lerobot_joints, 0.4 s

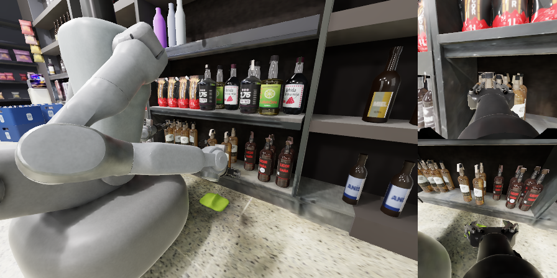R joints -107 76 56 114 8 -14 -32, 300 -342 127, 78 20 -59, 27 -96 3, 97. L joints 65 -50 -5 -93 -35 -19 -36, 574 364 249, 97 22 0, 22 -97 1, 29. Camera -320 -655 517, 79 54 -29, 56 -83 0
{"right_j1.pos": -107.3, "right_j2.pos": 76.1, "right_j3.pos": 56.1, "right_j4.pos": 114.4, "right_j5.pos": 8.1, "right_j6.pos": -14.3, "right_j7.pos": -32.0, "right_grip.pos": 100, "left_j1.pos": 65.1, "left_j2.pos": -49.8, "left_j3.pos": -5.0, "left_j4.pos": -92.8, "left_j5.pos": -34.7, "left_j6.pos": -19.1, "left_j7.pos": -35.5, "left_grip.pos": 30}

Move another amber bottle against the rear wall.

{"right_j1.pos": -107.3, "right_j2.pos": 76.1, "right_j3.pos": 56.1, "right_j4.pos": 114.4, "right_j5.pos": 8.1, "right_j6.pos": -14.3, "right_j7.pos": -32.0, "right_grip.pos": 100, "left_j1.pos": 65.0, "left_j2.pos": -49.5, "left_j3.pos": -9.2, "left_j4.pos": -89.1, "left_j5.pos": -36.3, "left_j6.pos": -19.0, "left_j7.pos": -34.9, "left_grip.pos": 0}
